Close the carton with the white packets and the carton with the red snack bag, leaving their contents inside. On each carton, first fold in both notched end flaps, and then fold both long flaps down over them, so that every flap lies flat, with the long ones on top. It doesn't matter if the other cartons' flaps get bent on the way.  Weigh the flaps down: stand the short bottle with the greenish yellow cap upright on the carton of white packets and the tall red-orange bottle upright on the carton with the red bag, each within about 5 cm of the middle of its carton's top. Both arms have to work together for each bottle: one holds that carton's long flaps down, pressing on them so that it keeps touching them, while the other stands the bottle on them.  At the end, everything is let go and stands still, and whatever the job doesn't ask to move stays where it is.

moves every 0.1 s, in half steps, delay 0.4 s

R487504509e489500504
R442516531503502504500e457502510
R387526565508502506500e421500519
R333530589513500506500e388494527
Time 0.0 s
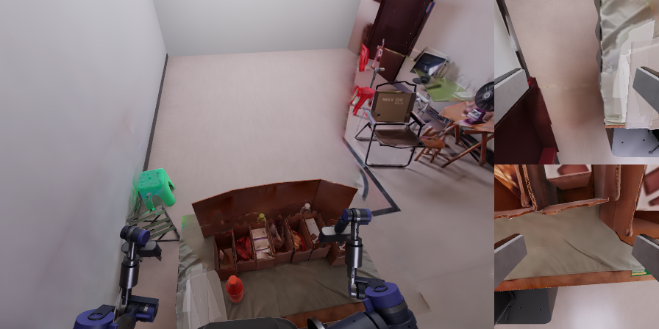C546 R603799378500600500600500505090e615783320 L365797358499600500600501506089e363783301

R289522600517498506500e362484530
R255508601522496504500e350472528
R235488592528492503500e346460522
R231466574533488501500e352450514
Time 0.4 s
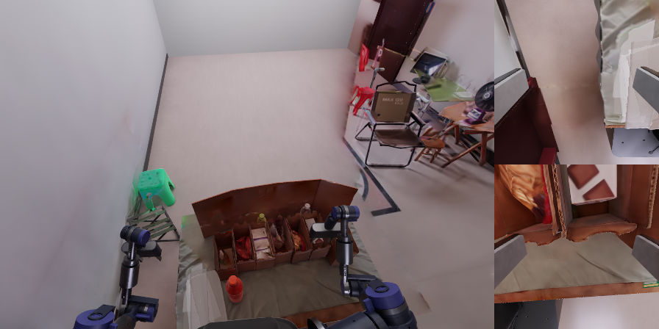C546 R589803388499600504600501504090e605782323 L365797358499600500600501506089e363783301

R245448554535486502500e366446505
R277440534532486503500e388448500
R326444516526490502500e417458497
R394460503517494502500e449472495
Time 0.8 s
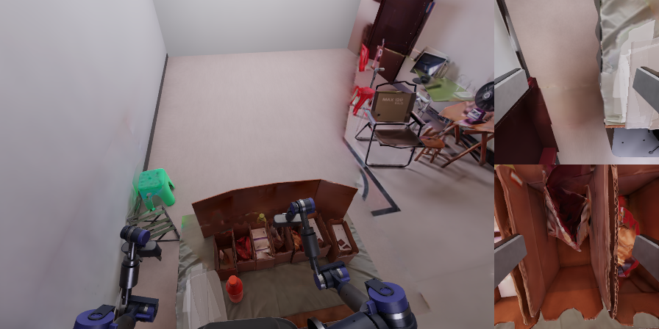C546 R539805410497598522600501508090e576776328 L365797358499600500600501506089e363783301

R455480496506496501500e478490496
R487494494
R494498495
R494498495
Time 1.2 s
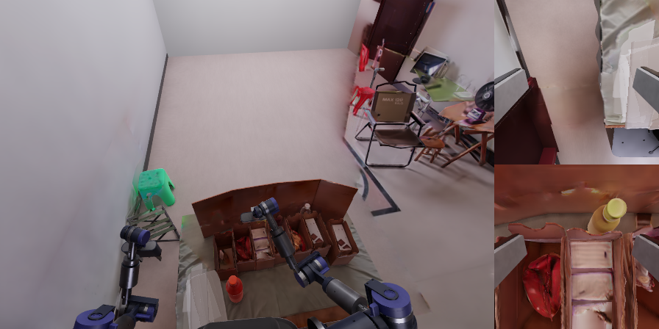C546 R499795417494591542599499516090e555767329 L365797358499600500600501506089e363783301

R495496493
R496498496
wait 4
R499510506502500501460
R498520513502500501460
R497522514502502501469
R497524514500502500487e520500519
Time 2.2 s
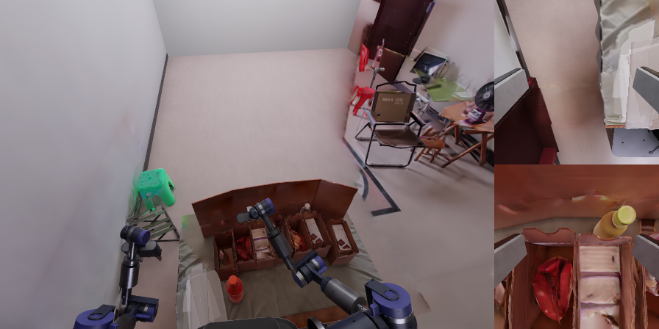C546 R495794417493590543599499517090e553766329 L365797358499600500600501506089e363783301

R497524514500500500493e522500522
R500522518
R498524517
R498518513
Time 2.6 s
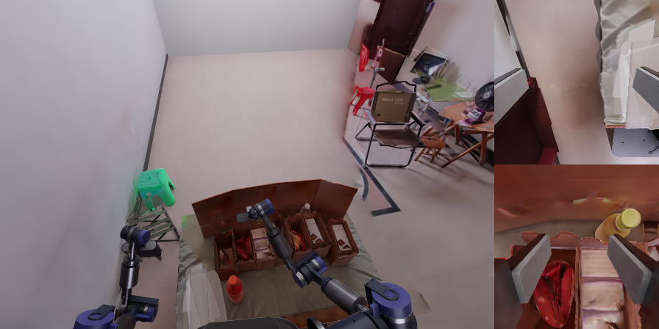C546 R494797419493590544599500517046e554766329 L365797358499600500600501506089e363783301

R498518513502500501500
R497522514e516502513
R497524514e517500515
R501524516503502499500
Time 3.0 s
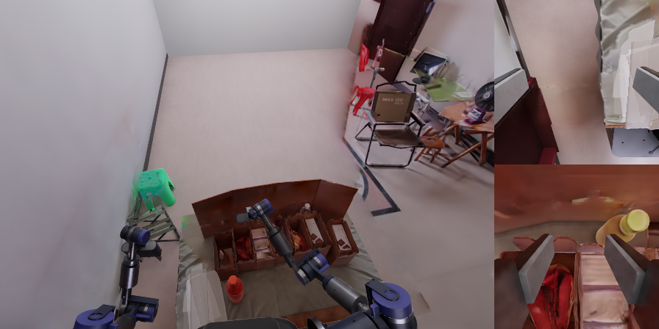C546 R494802422493589544599499517042e556766331 L365797358499600500600501506089e363783301

R496522516
R497524514
R497524514
R496518512
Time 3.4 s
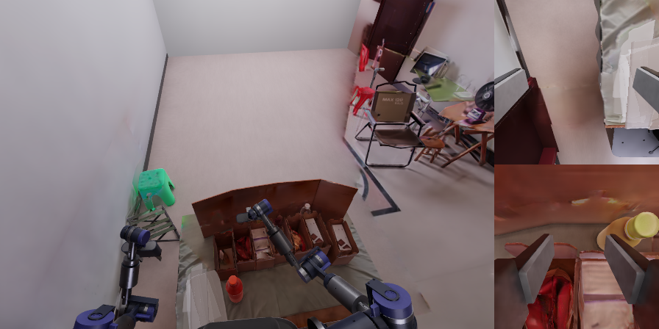C546 R494807425493589545599500517042e559766333 L365797358499600500600501506089e363783301

R499518511e512500508
R499524511502500501500e513502509
R500526513
R498526513502500501500
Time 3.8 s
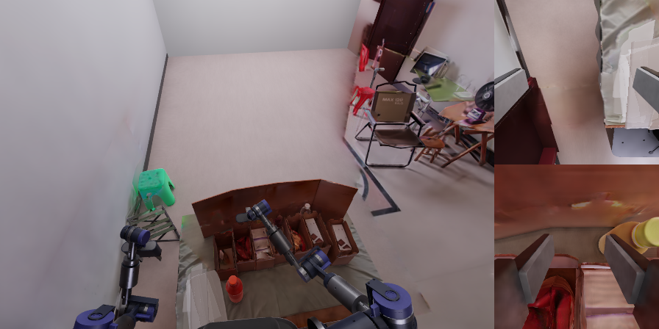C546 R493811428493589546599499516042e559766334 L365797358499600500600501506089e363783301

R498524513
R499520511
R502508492
R504498478
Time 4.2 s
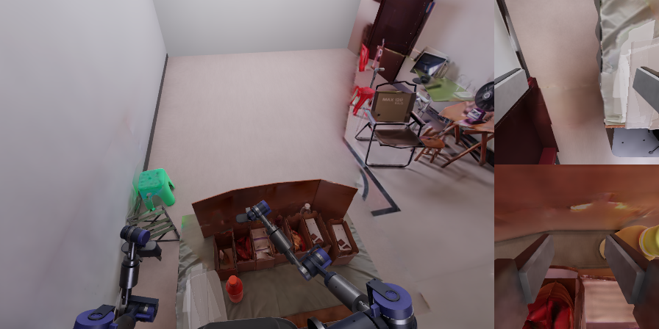C546 R493816431493588547599500516042e560766335 L365797358499600500600501506089e363783301

R504496473
R505496471
R504498482
R503510486e514510498
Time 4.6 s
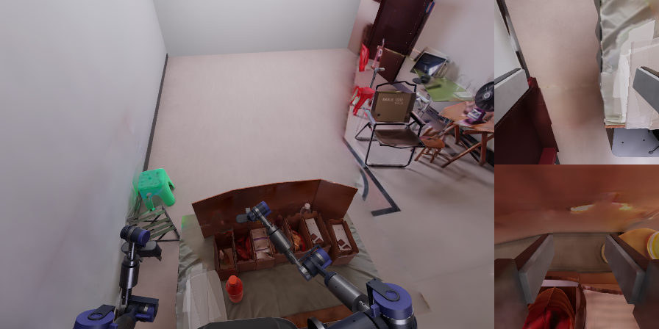C546 R492818431492588548599500516042e560766334 L365797358499600500600501506089e363783301

R503516481e517510497
R504520478
R504520478496500498500
R504520478
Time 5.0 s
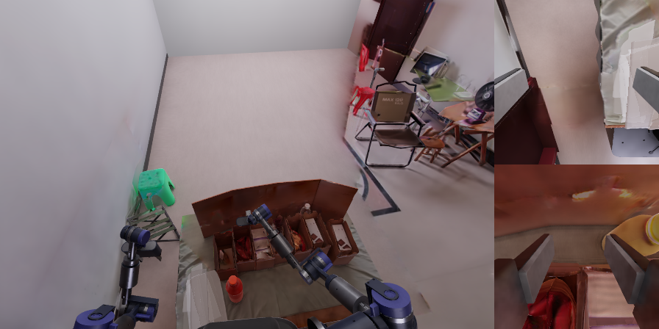C546 R493818427492588548599500516042e562769332 L365797358499600500600501506089e363783301

R504518479
R504520478497500501500
R504520478
R503520477496500498500
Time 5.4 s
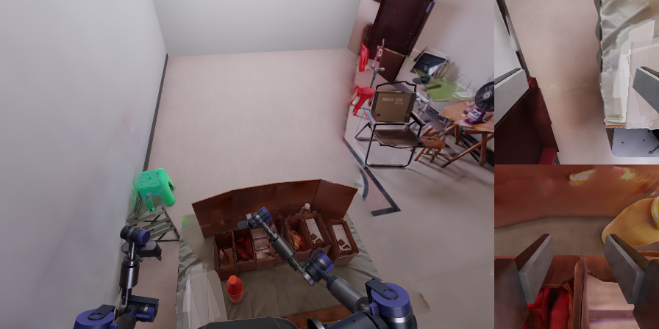C546 R494822423493588547599500516042e564772330 L365797358499600500600501506089e363783301

R504520478e511506496
R504518479497500501500e513508497
R511486447494500499500
R514454413488500496500
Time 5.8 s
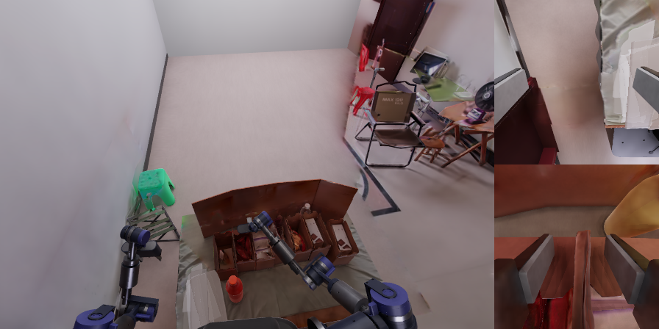C546 R495825418493589545599500516042e566774327 L365797358499600500600501506089e363783301

R514442404487500498500
R514442404489500499500
R514442404489500499500
R514442404487500498500
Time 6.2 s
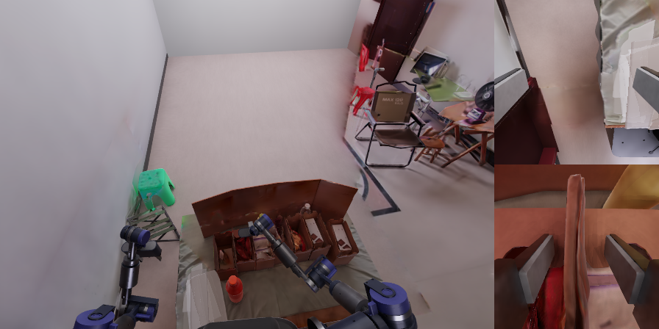C546 R497825409494591542599499516042e568776325 L365797358499600500600501506089e363783301

R514442404487500498500
R514440404489500499500e491500496
R508472435494500499500e503502499
R505504467496500498500
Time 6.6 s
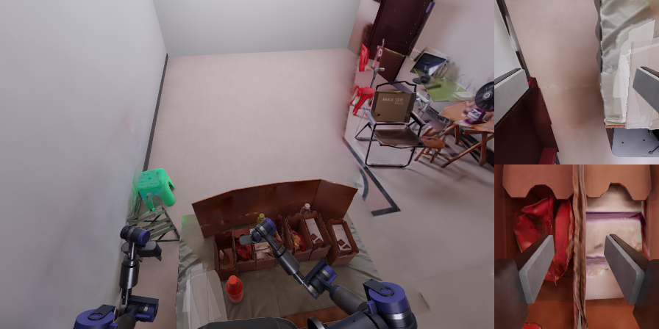C546 R500812389495594534599499516042e567779320 L365797358499600500600501506089e363783301

R505514476
R504516475497500501500
R504516475
R503512481498500499500
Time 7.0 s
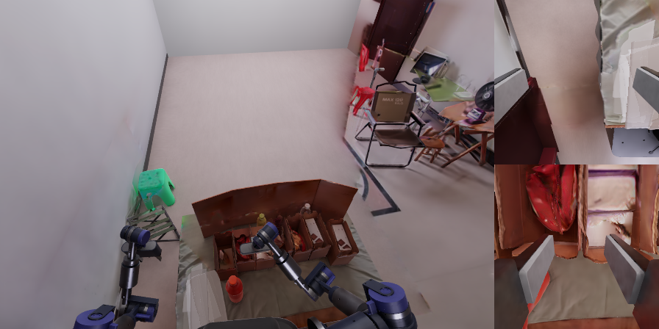C546 R501803372496596527599500516042e566780318 L365797358499600500600501506089e363783301

R504512479496500498500e512504504
R504514478e514504503
R506516479
R505514476497500501500
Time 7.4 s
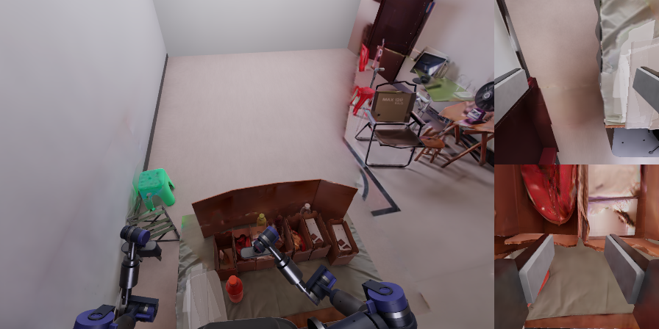C546 R502806368496597526599500516042e568781315 L365797358499600500600501506089e363783301

R504514473496500500500
R503512481
R501518489
R502526492
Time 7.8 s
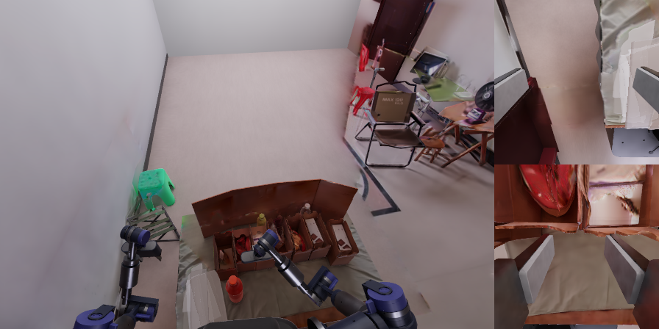C546 R503809363496597524599500516042e570783313 L365797358499600500600501506089e363783301

R502528492e518506500
R501528494e520506501
R503528495
R503528495
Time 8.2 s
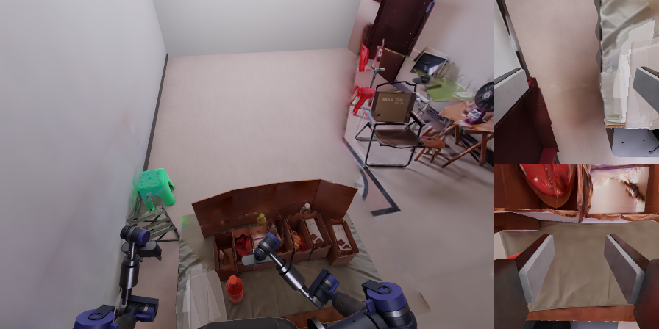C546 R504813359496597522599500516042e571784311 L365797358499600500600501506089e363783301

R501520494
R498514508
R496514521
R496514525
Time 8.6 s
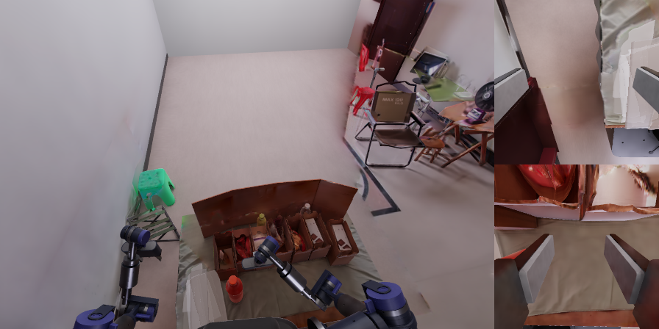C546 R504818358496597523599500516042e575786310 L365797358499600500600501506089e363783301

R496514525
R496514525
R497512523
R499512524
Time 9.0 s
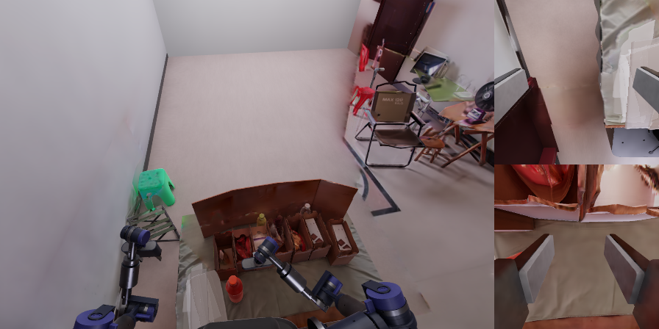C546 R504822360496597522599500516042e576786309 L365797358499600500600501506089e363783301

R496514525503500499500
R496514525
R496514525
R496514525
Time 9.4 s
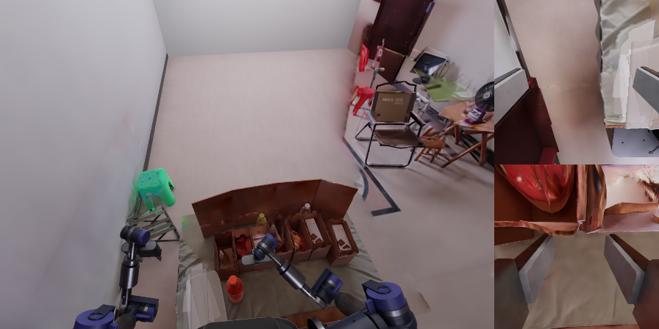C546 R503825365496597522599500515042e575785311 L365797358499600500600501506089e363783301

R496514525
R498470517506500501500
R499426511513500502500
R497412510514500503500
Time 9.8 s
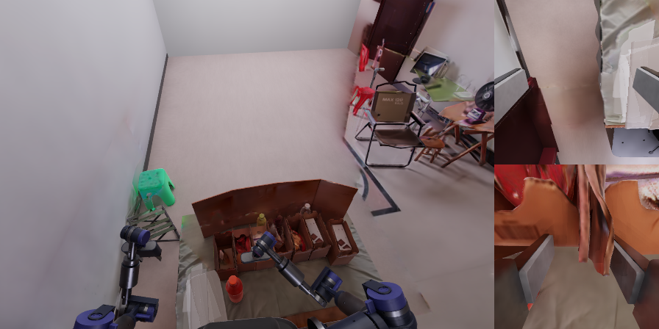C546 R502828370496597523599500516042e575785313 L365797358499600500600501506089e363783301

R498412508514500503500
R499450506508500502500
R499488502
hold
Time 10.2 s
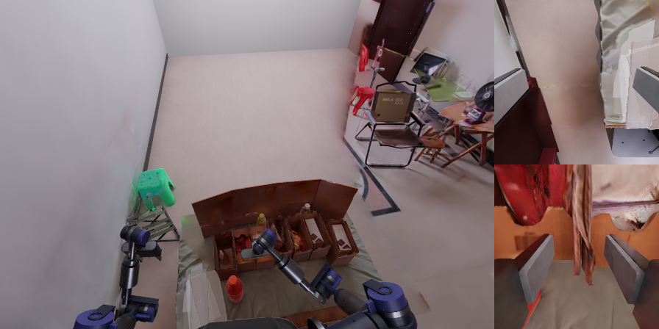C546 R502820374496596529599500516042e575783316 L365797358499600500600501506089e363783301

hold
R501500498500500500460
R502502496501500503460
R502502496501500503477
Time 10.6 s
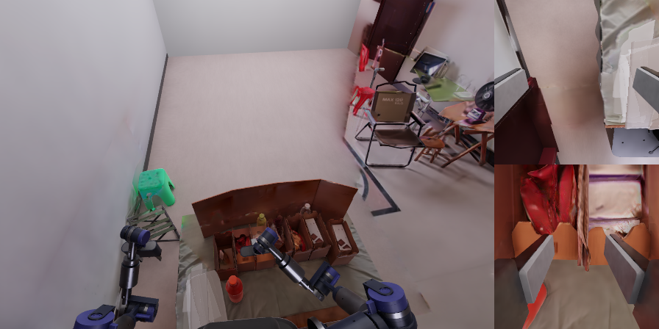C546 R501810375494594534599500516042e573782318 L365797358499600500600501506089e363783301

R504502497
R502502496
R502504496
R502502496499500502500
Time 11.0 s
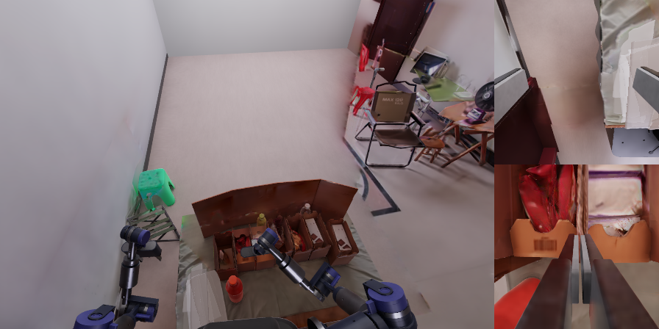C546 R502811374494594534599500516001e574782318 L365797358499600500600501506089e363783301

R503502495
R503502495
R502502496499500502500
R502502496
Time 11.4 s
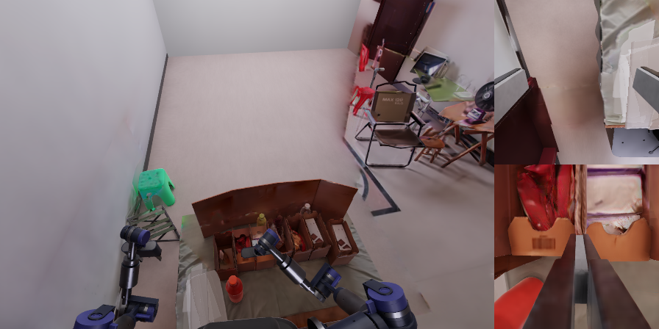C546 R502811373494594534599501516000e574783317 L365797358499600500600501506089e363783301

R502504496
R502504496501500503500
R502502496
R503502495
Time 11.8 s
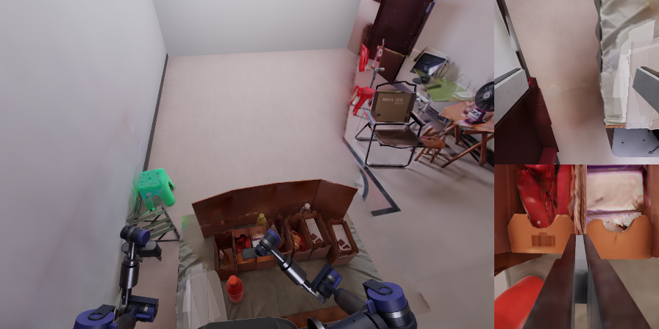C546 R502812373493594533599502516000e575783316 L365797358499600500600501506089e363783301

R503502495
R502502496499500502500
R502502496
R503502495
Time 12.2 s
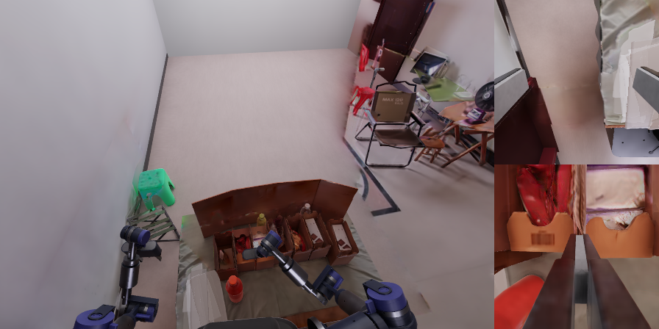C546 R503812372492594534599503516000e577784315 L365797358499600500600501506089e363783301

R502502496499500502500
R502502496
R504504497
R502504496501500503500
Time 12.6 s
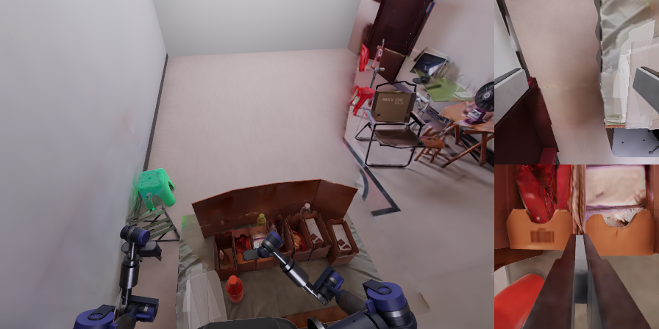C546 R503813371491594533599504516000e577785314 L365797358499600500600501506089e363783301

R503502495
R503502495
R502502496
R502502496499500502500
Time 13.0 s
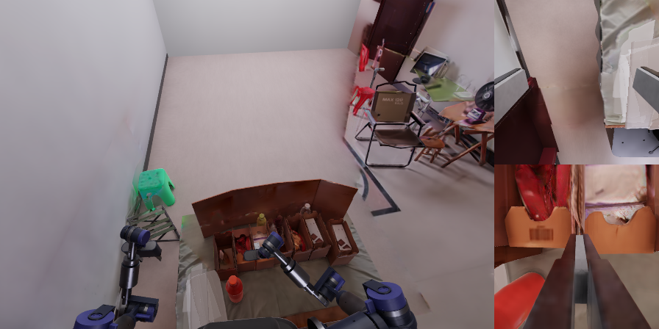C546 R504813370490594533599505516000e578785314 L365797358499600500600501506089e363783301

R502502496
R502502496
R502502496501500503500
R503502495
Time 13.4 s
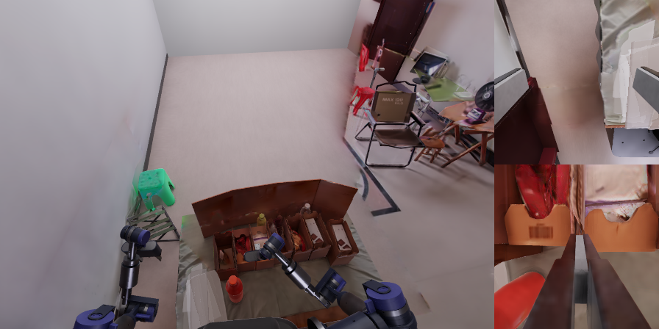C546 R504814370489594533598506516000e579786312 L365797358499600500600501506089e363783301

R504504496
R501504498
R501504498
R500504500
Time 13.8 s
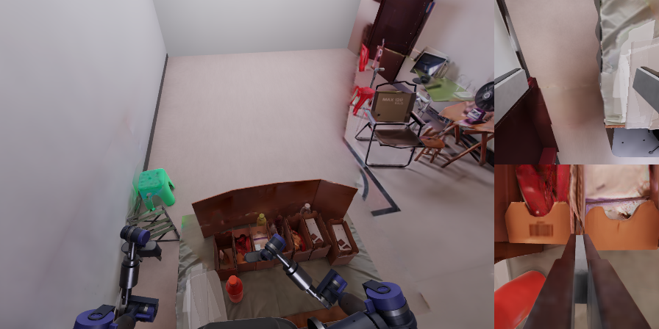C546 R504814369488594533598507516000e581787311 L365797358499600500600501506089e363783301

R500504500
R500504500
hold
R500502500
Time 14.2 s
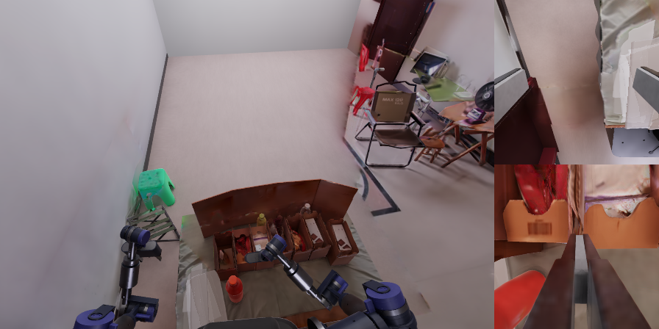C546 R505815368487593533598508516000e581787311 L365797358499600500600501506089e363783301

R500504500
R501504498
R501504498
R500504500
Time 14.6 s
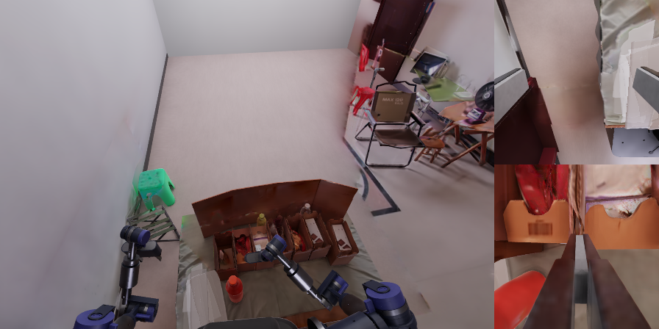C546 R504815369487593534598508516000e582787310 L365797358499600500600501506089e363783301

R500500500
R500500500
R500498500
hold
